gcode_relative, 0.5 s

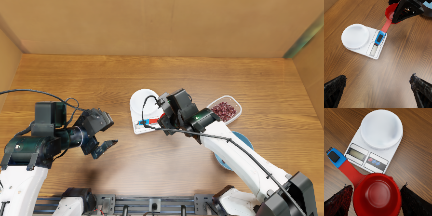R 299 -45 158, 42 34 -84, 66 -75 3, 63. L 218 157 236, 43 -54 -73, -83 -56 -7, 93. Camera 13 -18 799, 46 -1 -89, 0 -100 1

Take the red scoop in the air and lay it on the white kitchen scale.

T1 G91 G1 X91.5 Y25.9 Z-36.6 A0.2 B0.1 C-3.6 S56.9
T2 G91 G1 X4.0 Y16.9 Z-8.9 A-0.1 B3.2 C8.9 S94.0
